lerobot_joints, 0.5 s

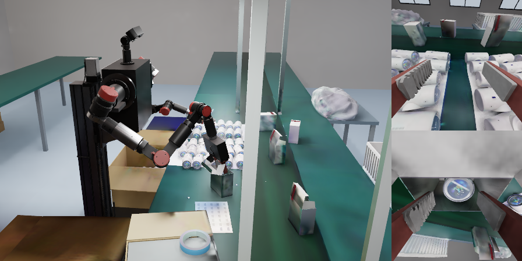R joints 148 -84 -121 -86 -144 -115 9, 476 -212 123, 25 14 -96, -52 85 -1, 59. L joints -51 -90 105 -141 27 35 -20, 396 408 131, 93 1 -36, 2 -100 2, 70. Camera 530 -1771 871, -10 93 -34, 99 11 0
{"right_j1.pos": 148.1, "right_j2.pos": -84.3, "right_j3.pos": -121.4, "right_j4.pos": -86.1, "right_j5.pos": -144.0, "right_j6.pos": -115.3, "right_j7.pos": 8.9, "right_grip.pos": 84, "left_j1.pos": -50.8, "left_j2.pos": -89.5, "left_j3.pos": 105.3, "left_j4.pos": -140.7, "left_j5.pos": 26.5, "left_j6.pos": 35.2, "left_j7.pos": -19.6, "left_grip.pos": 100}

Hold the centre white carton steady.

{"right_j1.pos": 149.5, "right_j2.pos": -84.7, "right_j3.pos": -120.7, "right_j4.pos": -86.5, "right_j5.pos": -143.5, "right_j6.pos": -117.3, "right_j7.pos": 9.3, "right_grip.pos": 84, "left_j1.pos": -50.8, "left_j2.pos": -89.5, "left_j3.pos": 105.3, "left_j4.pos": -140.7, "left_j5.pos": 26.5, "left_j6.pos": 35.2, "left_j7.pos": -19.6, "left_grip.pos": 100}
